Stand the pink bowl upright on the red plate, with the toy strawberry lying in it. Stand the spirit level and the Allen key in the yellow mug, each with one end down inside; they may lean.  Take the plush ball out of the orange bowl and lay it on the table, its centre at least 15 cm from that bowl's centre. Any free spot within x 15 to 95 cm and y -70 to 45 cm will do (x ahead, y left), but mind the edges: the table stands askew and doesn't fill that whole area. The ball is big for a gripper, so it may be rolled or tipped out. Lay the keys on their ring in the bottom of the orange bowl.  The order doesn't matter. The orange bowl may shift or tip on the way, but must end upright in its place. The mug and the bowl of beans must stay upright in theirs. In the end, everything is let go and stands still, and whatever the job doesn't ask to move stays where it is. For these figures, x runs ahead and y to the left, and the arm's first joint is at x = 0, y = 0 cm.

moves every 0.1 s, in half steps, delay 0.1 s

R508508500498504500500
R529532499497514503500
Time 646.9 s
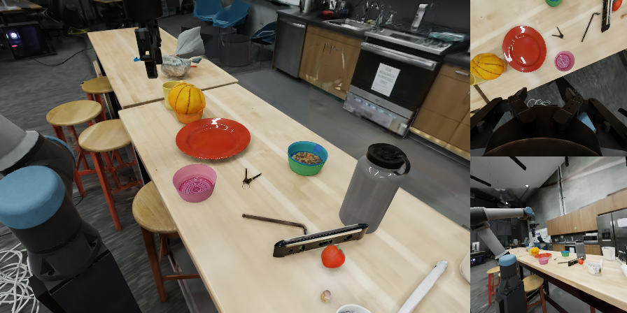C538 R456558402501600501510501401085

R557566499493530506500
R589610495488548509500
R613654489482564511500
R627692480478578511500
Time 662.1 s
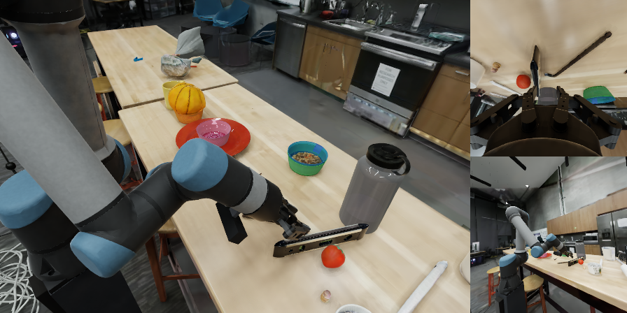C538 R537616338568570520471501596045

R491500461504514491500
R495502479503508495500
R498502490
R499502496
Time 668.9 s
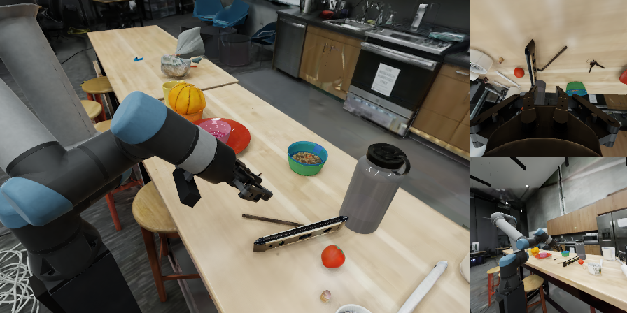C538 R517601347570569520465508593041

R515534468510506498500
R515534468512506497500
R515532470512506497500
R515532470512506497500
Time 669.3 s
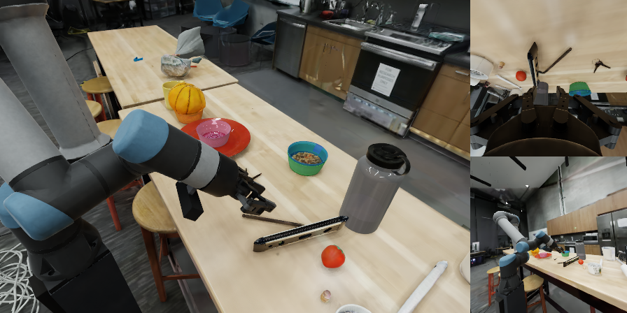C538 R519605344571567522468504595045

R513532470510506498500
R514530472510506498500
R512528472508504498500
R510526475508504498500
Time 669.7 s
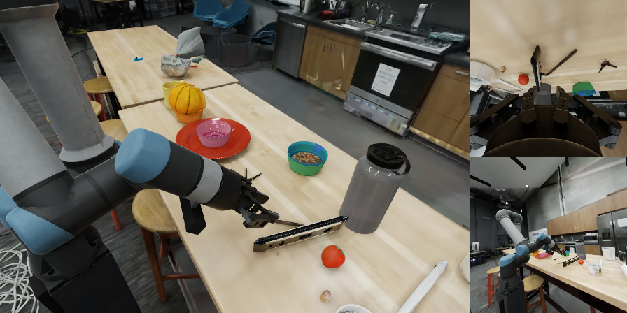C538 R521608340572565523470500595045

R509524477508504498500
R509522479508504498500
R508520482506504499500
R508516484506504501500
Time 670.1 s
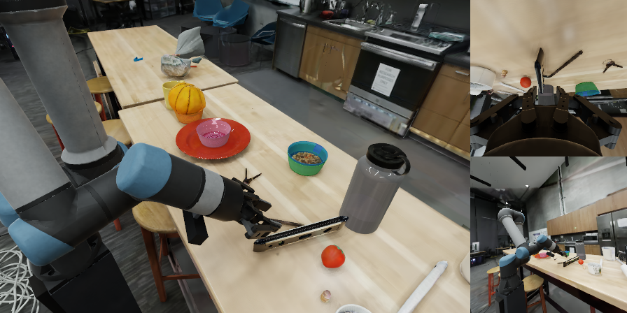C538 R522611338573564524471497596045

R505514486
R505512488
R505510488504502499500
R507508488
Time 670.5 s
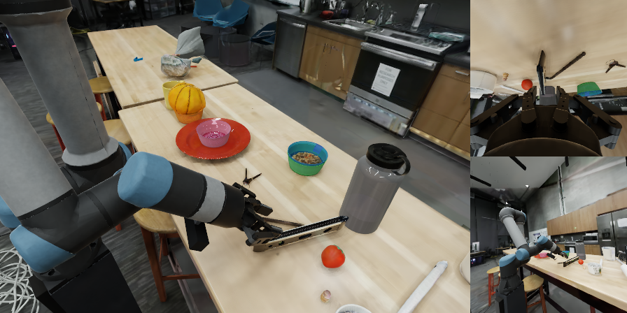C538 R523613336573564524473495596045

R507508488
R505508488
R505506488502502500500
R506506490
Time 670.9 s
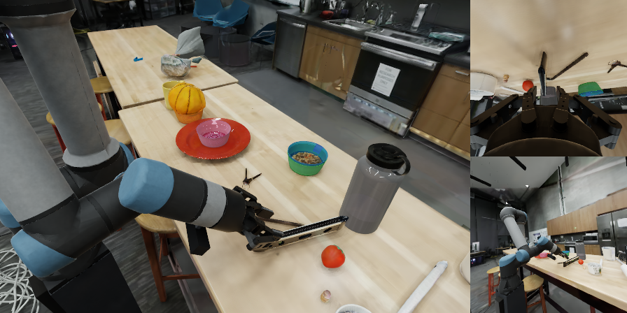C538 R523615335573563525473494596045

R506504490
R506504490502502500500
R506504490
R506502490
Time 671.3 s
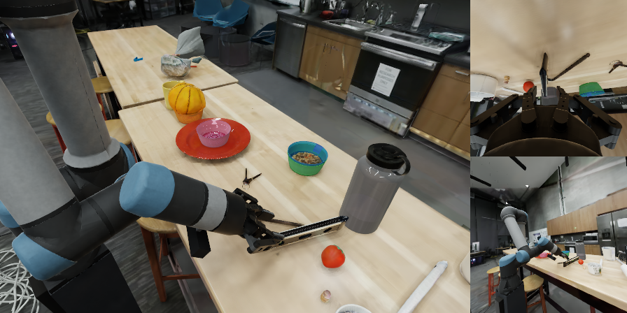C538 R523616334573563525474493596045

R506502490501502498500
R506502490
R506502490
R504504491501502498500
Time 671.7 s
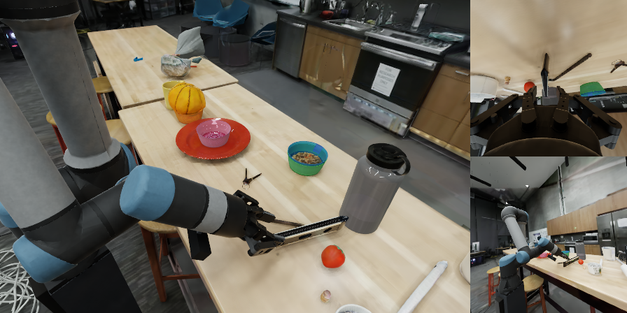C538 R524616334574563525474492596045

R504504491
R504504493
R502504493502500500500
R501502496
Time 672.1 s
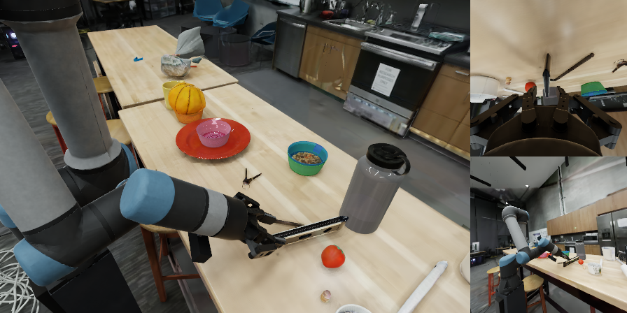C538 R524617333574562525475492596045

R501502496
hold
hold
hold
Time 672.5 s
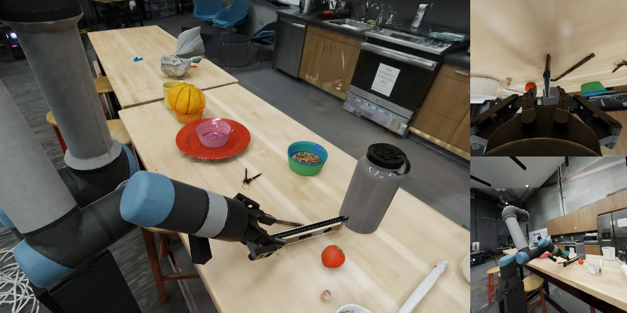C538 R524617332574562525475491596045

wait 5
R501510504
R502522508
R502528510
R500538510
R500544508
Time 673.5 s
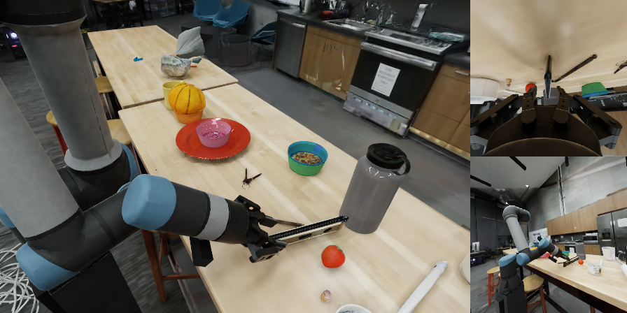C538 R525619333575562525475491596045

R498546507
R497542505
R497536505
R497528505
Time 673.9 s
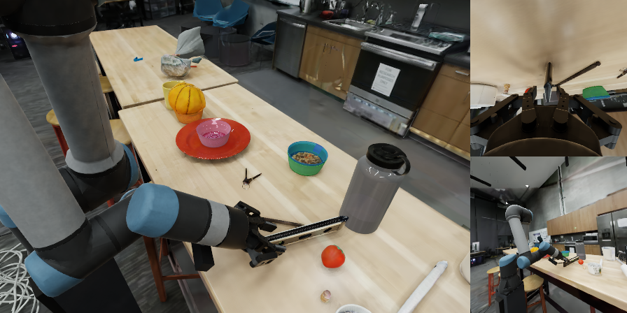C538 R525624333575562525475491596045

R497522505
R497516505
R497510505
R497506505500500502460
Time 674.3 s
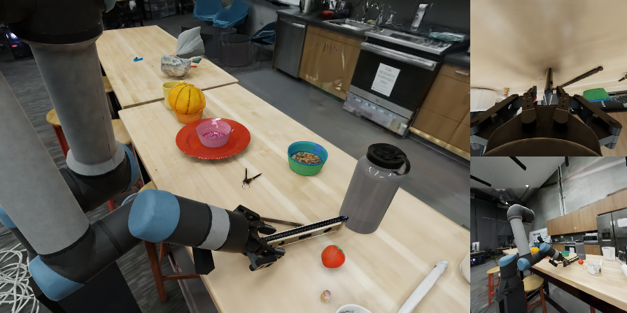C538 R525626333575562525475491596045

R497504505500500502460
R497504505500500502460
R497502505
R499502502500500500467
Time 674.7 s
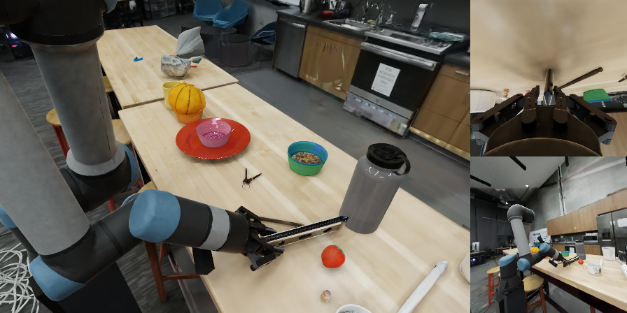C538 R525627333574562525475491596026

R499500502500500500481
R500500500500500500485
R500500500500500500485
R500500500500500500485
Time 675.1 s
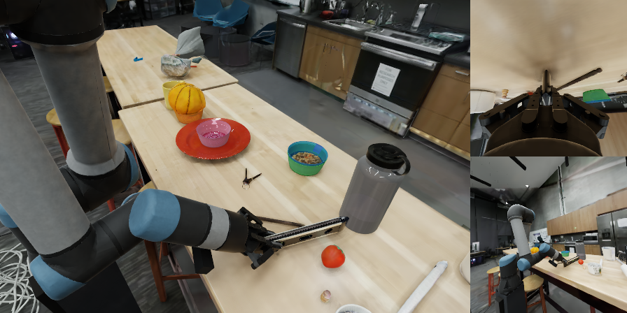C538 R525627333574562525475491596015

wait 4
R492474500
R482448500
R467418526496494499490
R456394550490488500490
R447382579485482499490
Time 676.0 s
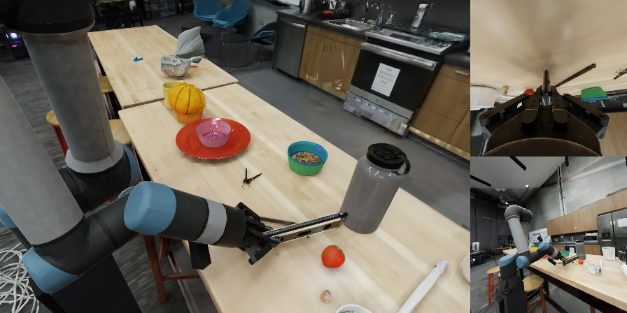C538 R522621335574563526474492596015

R442378600482478500490
R437376614480476501490
R435378621480474501490
R450406592484480502490
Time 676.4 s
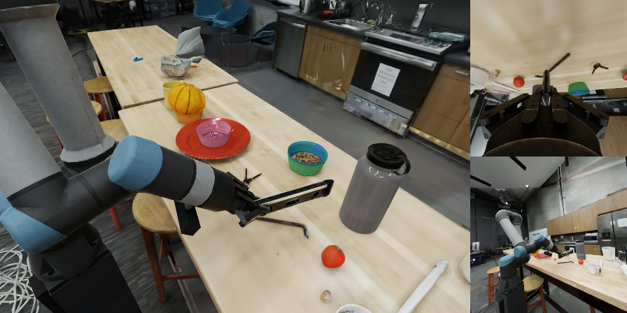C538 R516608345571565527466497594015

R451404594484480500490
R451402596482478500490
R447392605480476501490
R443382615480474501490
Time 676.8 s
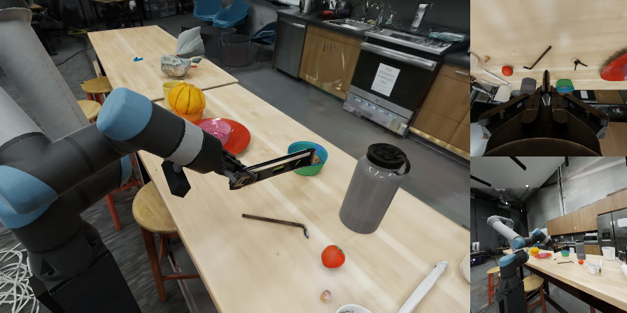C538 R510597357568567529458503591015

R438376620478474501490
R452402592484480500490
R450400592484480500490
R451398594484480500490
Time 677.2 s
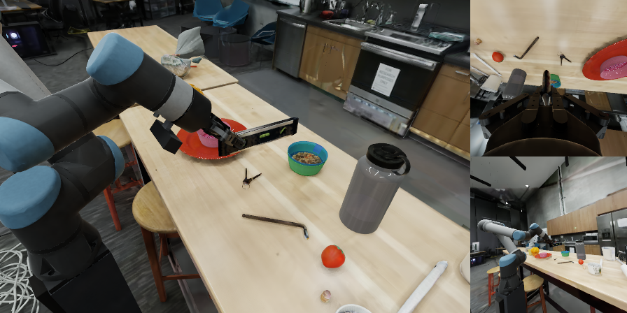C538 R503584371564570530449510585015

R447388605482476500490
R441380615480474501490
R438374620480474501490
R452402592484480500490
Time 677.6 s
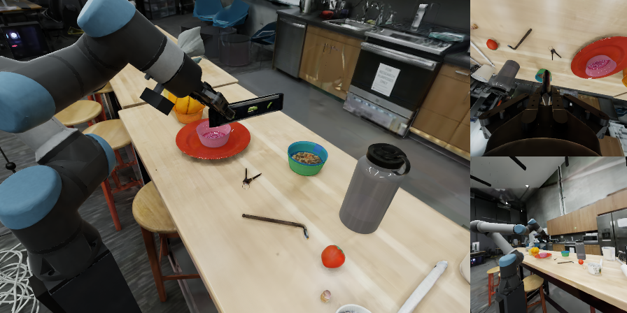C538 R497572383561573531441516579015

R452400592484480500490
R451400594484480500490
R453402594484480500490
R454404591484480500490
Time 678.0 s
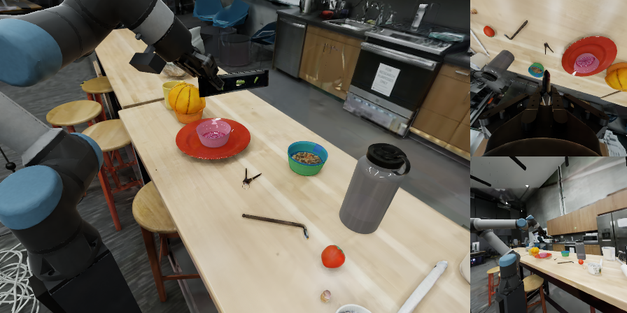C538 R490559396557576531433522571015

R467428568488486501490
R480450544492490500490
R490470525496494499490
R497484511
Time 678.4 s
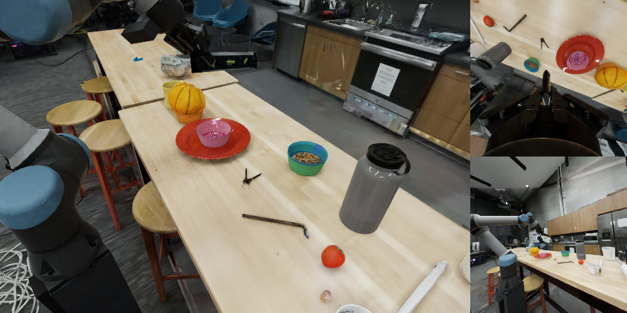C538 R486551403555578530429525566015

R499490506
R500492502
R502494501
R502496500
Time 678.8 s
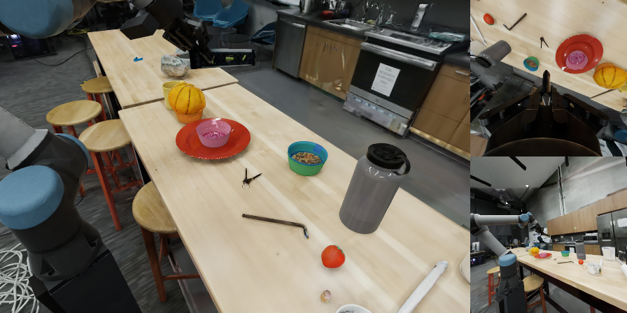C538 R486550404555578530429525565015

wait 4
R500500502
R502500508496494499490
R504498516489486498490
R507494527480476495490
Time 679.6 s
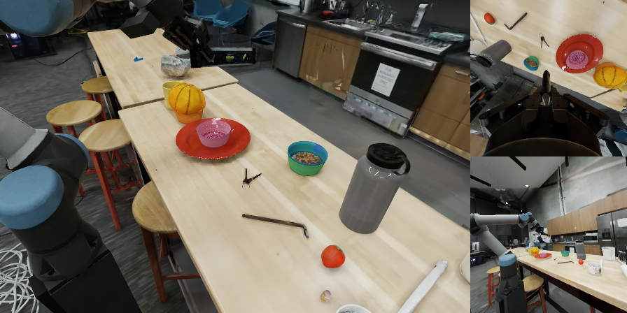C538 R486549405555578530428526565015

R508492541471464493490
R510490557463454490490
R512490573454442488490
R511490590447432484490
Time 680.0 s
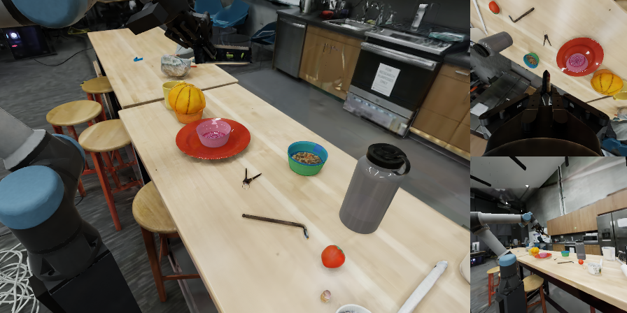C538 R487549409553579529421534552015

R509490607440424482490
R505492624435414479490
R499494642431408478490
R493498660426400475490
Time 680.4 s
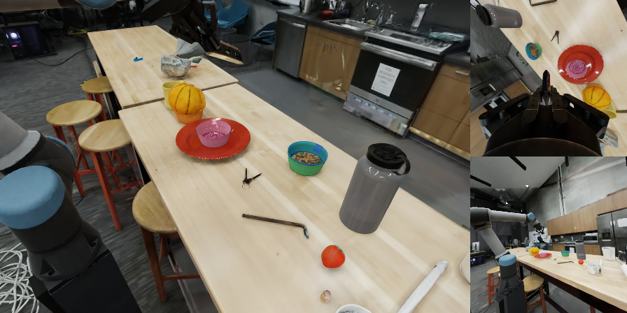C538 R489547422551582525414550510015

R483502677424394473490
R470506692419390470490
R455512704418386468490
R437516715416384467490
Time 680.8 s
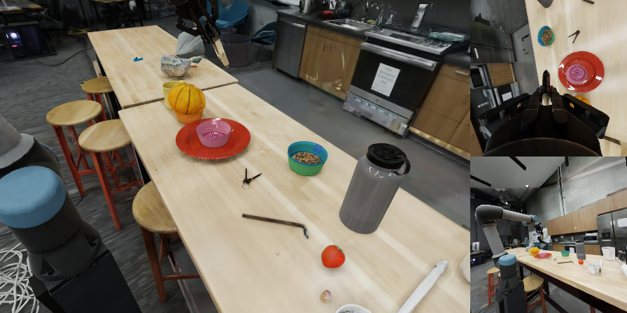C538 R488547441550584521424554464015

R418522723415384465490
R400526726417384462490
R382532726417384462490
R402526672437412470490
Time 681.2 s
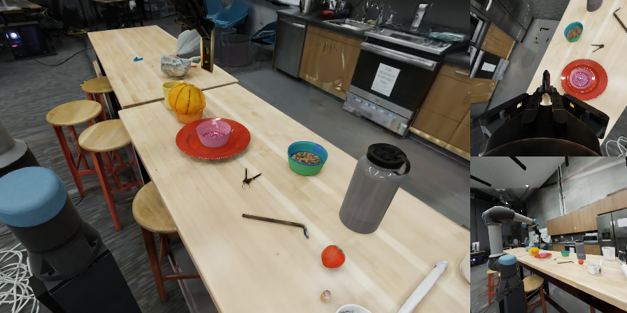C538 R478550470553583516467538414015

R389528669439414469490
R375532666441416469490
R356536671436412466490
R338540673436410464490
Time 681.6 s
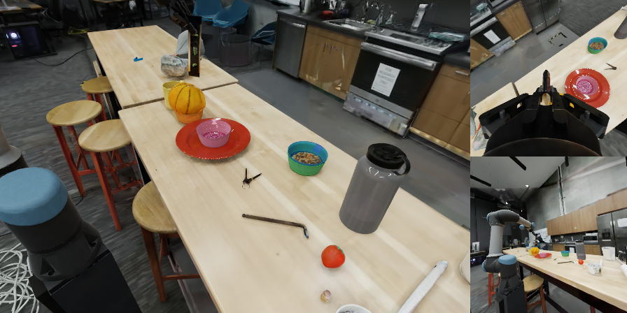C538 R465553491558580516505516401015

R330542665435414462490
R327542651440418463490
R332540631446426466490
R344538612451436469490
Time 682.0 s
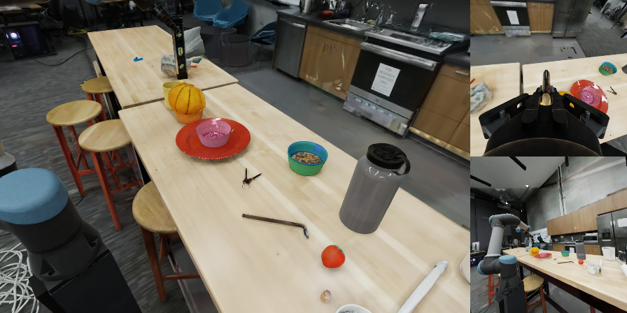C538 R445558511564575517540487409015

R363534591460446473490
R387528570468458479490
R417520549478468485490
R446514532485480489490
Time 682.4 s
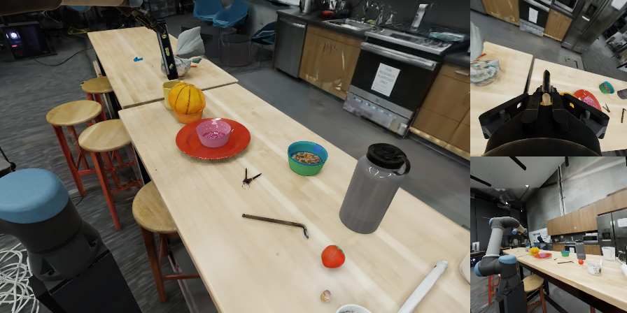C538 R430561521568571520556469423015

R467508518490488494490
R482504509495494497490
R489502505
R492502502
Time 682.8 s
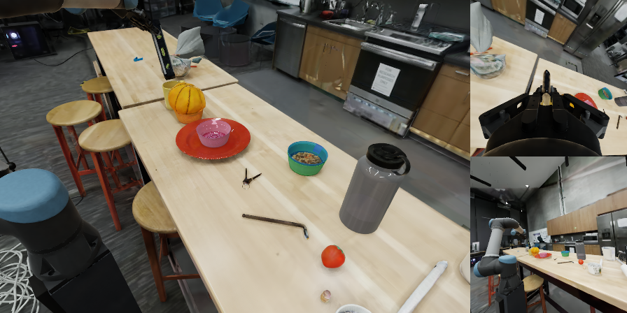C538 R427562523568570521558465427015

R494502501
R496502501
hold
hold
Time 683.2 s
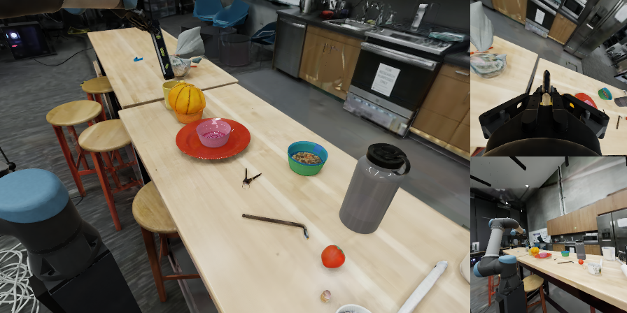C538 R426562523568570521559464427015

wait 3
R503512497
R505524495
R506534492
R506534492
R508538490
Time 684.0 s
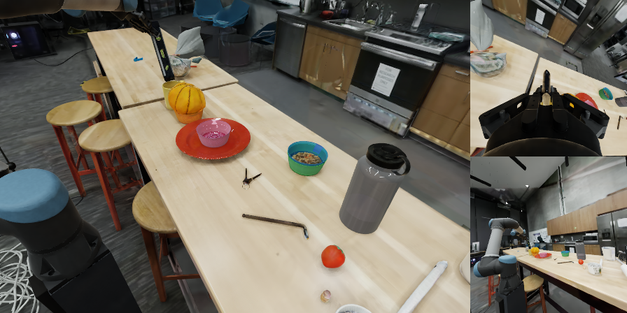C538 R426565523568570521559464427015

R510540489
R512544489
R510538489
R510540489
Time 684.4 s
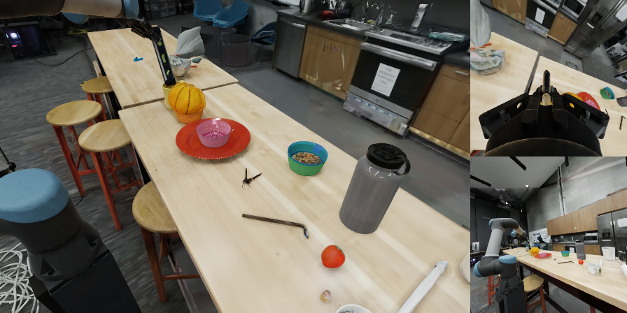C538 R427570522568570521559464427015

R510542489
R510546489
R510540489
R510542489
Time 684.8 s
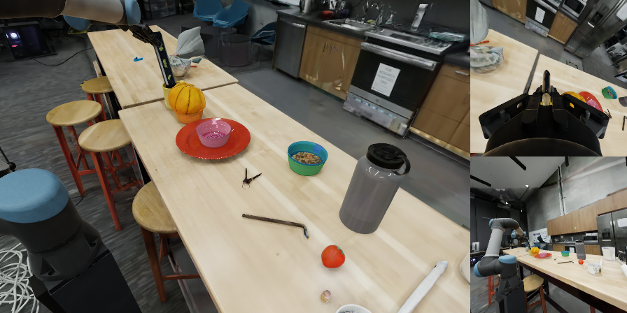C538 R427574521569570521559464427015

R510544489
R512548489
R510544489
R510546489
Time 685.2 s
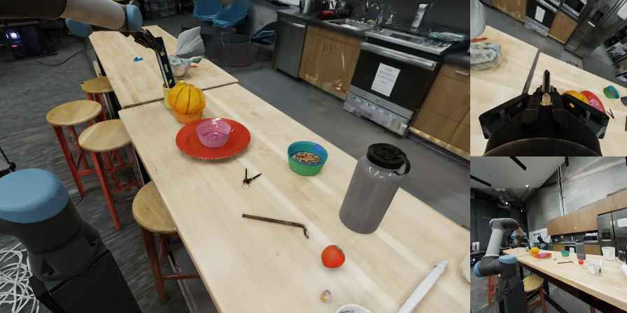C538 R428578520569570521559464427015

R510546489
R510548489
R510542489
R508538490
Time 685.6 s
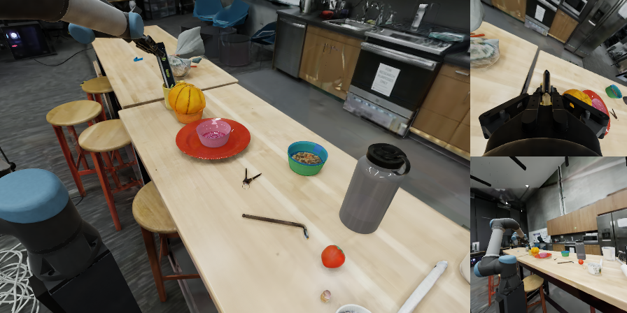C538 R429583519569570521559464427015

R508534492
R506528492
R507522494
R505516495
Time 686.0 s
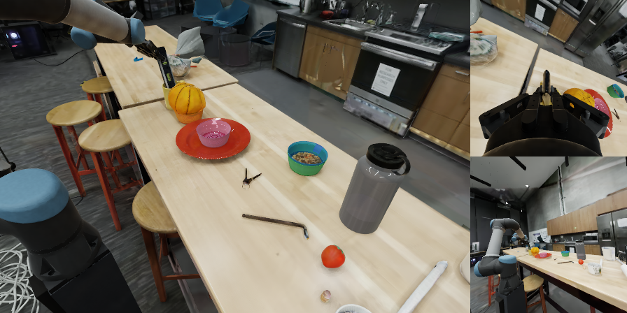C538 R430587518569570521559464427015

R505512497
R503510497500500500540
R503508497500500500540
R503506497500500500540
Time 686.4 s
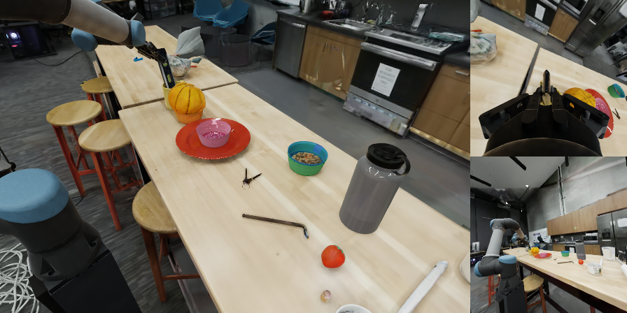C538 R430588518569570521559464427015

R503504497500500500540
R502502500500500500537
R500500500500500500523
R500498500500500500508
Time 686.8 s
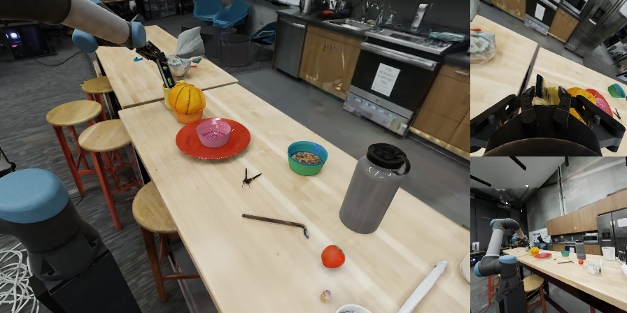C538 R430588518569570521559464427054

R500498500500500500505
hold
hold
hold
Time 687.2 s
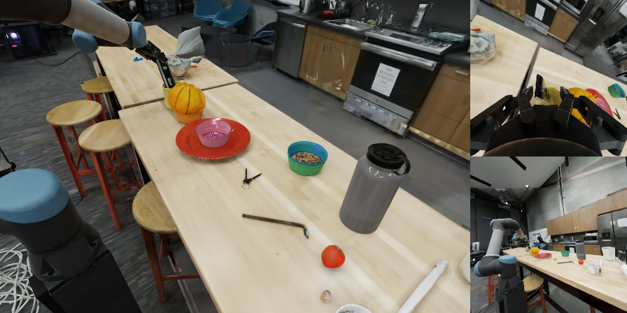C538 R430588518569570521559464427060

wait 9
R483480496
R465464490
R439436478502504501500
R417414464504506501500
R408398444514514505500
R404388426520522507500
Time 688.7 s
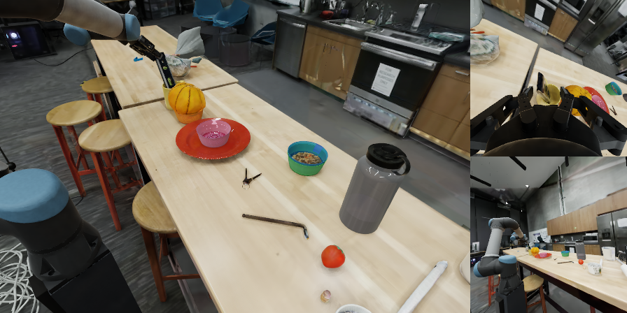C538 R424582516568570521558465426060

R407384413527530510500
R410384407531534511500
R419396411529532509480
R427408419527530508480
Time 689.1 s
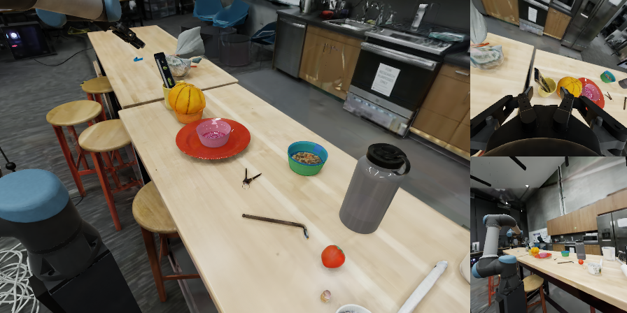C538 R413569506568571520550475417060

R449434440520522505480
R466456461513514503490
R480474478507508502491
R489486488
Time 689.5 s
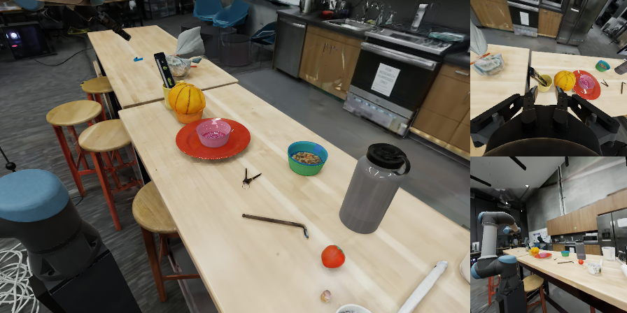C538 R407560499568571519542484411040

R493494496
R495496497
hold
hold
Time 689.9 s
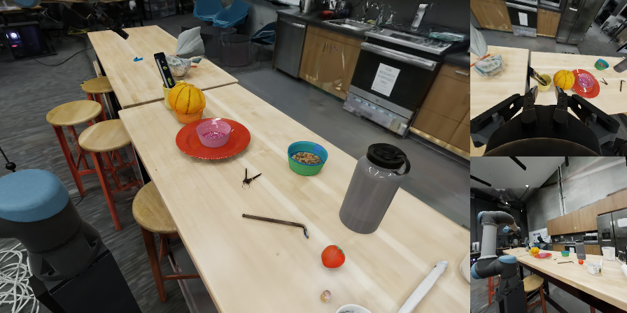C538 R406559497568571519541485410040

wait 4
R504508501
R515528503502502500500
R529558501504504501500
R547594497505506503500
